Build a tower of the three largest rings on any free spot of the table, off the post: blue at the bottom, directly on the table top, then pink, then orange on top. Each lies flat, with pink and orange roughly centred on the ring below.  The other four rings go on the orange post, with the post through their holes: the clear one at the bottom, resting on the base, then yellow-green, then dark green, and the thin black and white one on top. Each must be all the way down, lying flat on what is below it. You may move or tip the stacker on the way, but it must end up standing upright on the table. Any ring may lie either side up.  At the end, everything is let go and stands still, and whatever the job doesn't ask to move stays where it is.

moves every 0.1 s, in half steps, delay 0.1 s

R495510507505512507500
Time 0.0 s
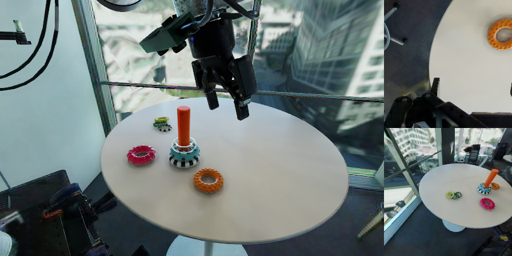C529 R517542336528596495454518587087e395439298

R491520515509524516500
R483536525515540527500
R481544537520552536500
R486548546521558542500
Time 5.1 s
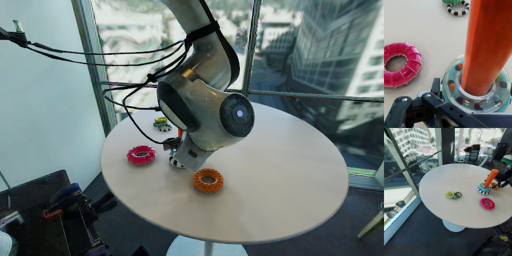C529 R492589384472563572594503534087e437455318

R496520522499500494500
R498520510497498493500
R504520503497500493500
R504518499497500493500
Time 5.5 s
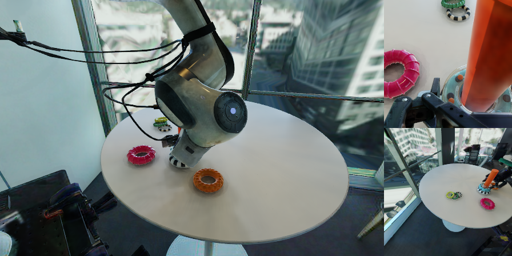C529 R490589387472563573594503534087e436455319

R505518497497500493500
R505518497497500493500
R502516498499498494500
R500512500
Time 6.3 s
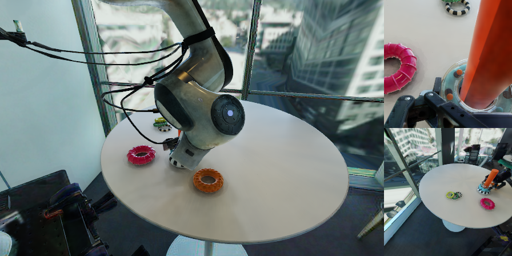C529 R491592387473564572594500535084e437456320

R500498500500500500460
R500498500500500500460
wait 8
R500470498
R498440498
R496408497
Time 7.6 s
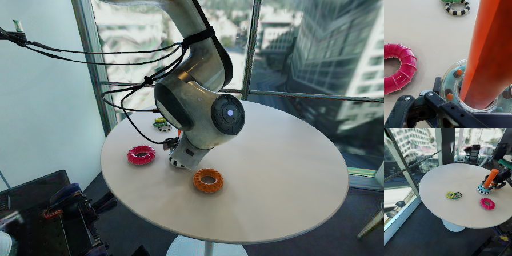C529 R491591387474564572594500535084e436455319

R491382494
R483368491
R476364488497498506490
R473366483497498508490
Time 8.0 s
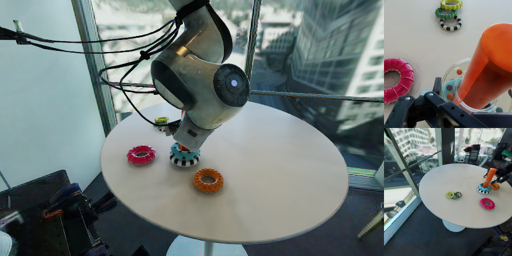C529 R494577389476564573594497534084e429450316

R471370481497498508490
R473372479497498508490
R475372479497500508490
R465402457497502508490
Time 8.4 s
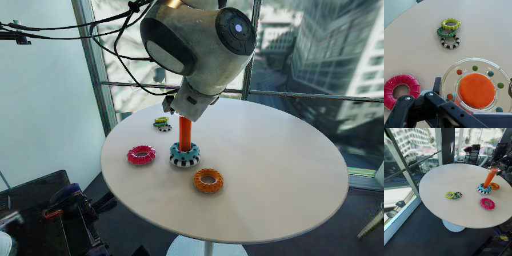C529 R493558389476564573594497534084e418444310

R452432437497504508490
R432484394497510508490
R415522365497514508490
R408554355499518508490
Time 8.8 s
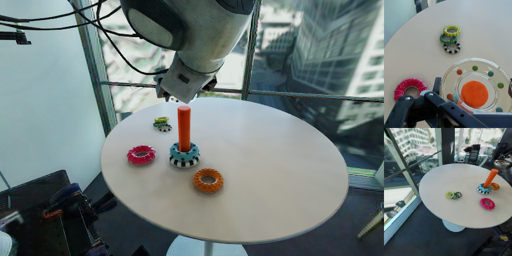C529 R489549382478564574595497530084e408440305

R409572360499518504490
R425596387500518502490
R442612416500520500490
R462634451500520500490
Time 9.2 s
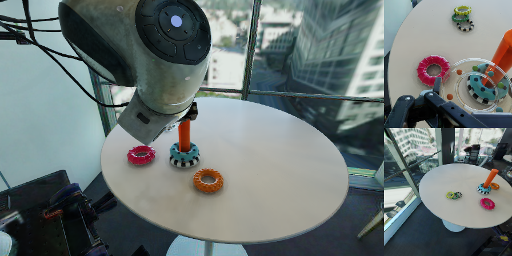C529 R479561362484564575598500521084e402439300

R477654471500520500490
R491664484500518502490
R497670491500514502490
R503654496497508504490
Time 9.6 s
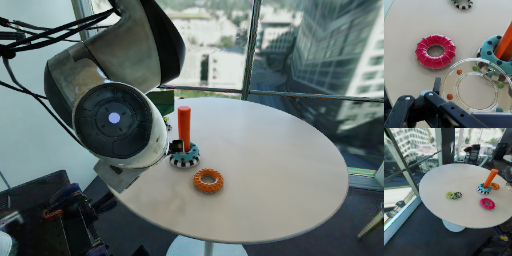C529 R474581357493564577600499509084e410441303

R510634500
R517602505
R521580508
R519550509
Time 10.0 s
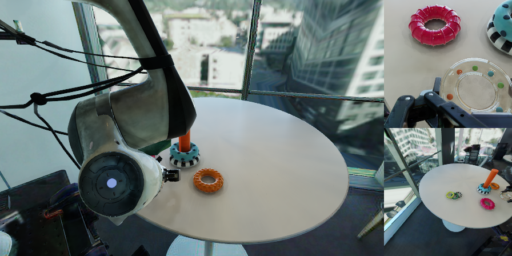C529 R473599356495565576600501507084e427448310

R517530509
R515514509
R513506508
R511502508
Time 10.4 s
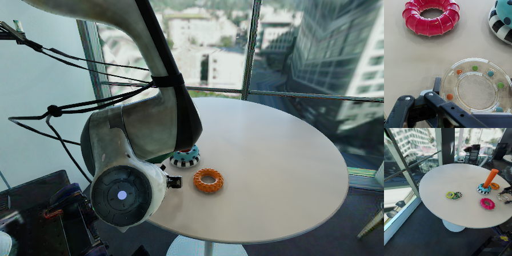C529 R474603356494565576600501507084e432451312

R509502506
R507504505
R503504505
R502504502502500500514
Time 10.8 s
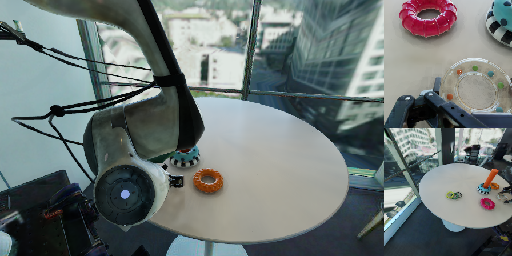C529 R475603357494565576600500507084e433451312

R500504502
hold
hold
hold
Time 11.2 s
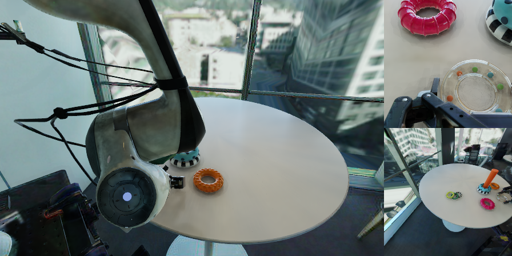C529 R475604357494565576600500507087e434452312

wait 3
R500472488
R502448476
R505426470502496490500
R504410468503488484500
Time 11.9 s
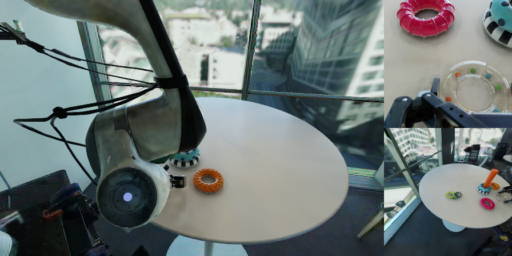C529 R476603356495564576600499507087e433451312

R505416483504476468500
R505430495504466456500
R505446507506458446460
R504460511504454442460
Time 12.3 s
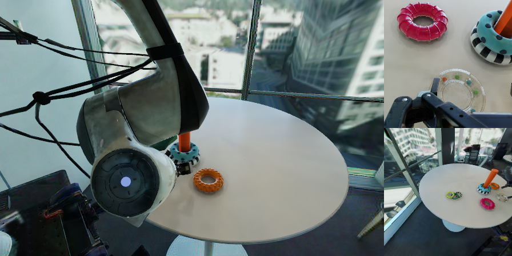C529 R481593355498563578597482517087e426447308

R506468513503452440460
R511472516503452438461
R518476522505452438470
R524480525505452436479
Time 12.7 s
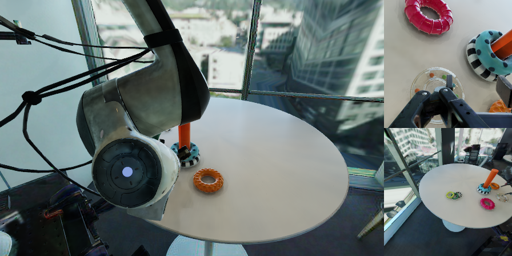C529 R483589357499562579580454537053e424446307

R528490525505454436488
R530498526505454436500
R532508528505454436500
R534516528505454438500
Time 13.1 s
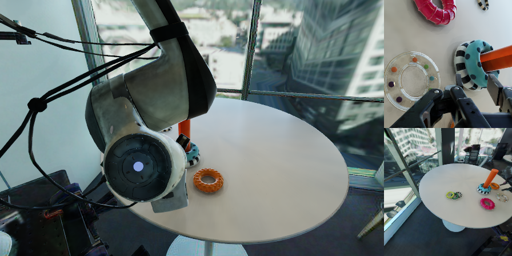C529 R487586361500559581550430551037e425446308

R534520526504456442500
R532522524504460446500
R527520519504466456500
R522516516502474464500
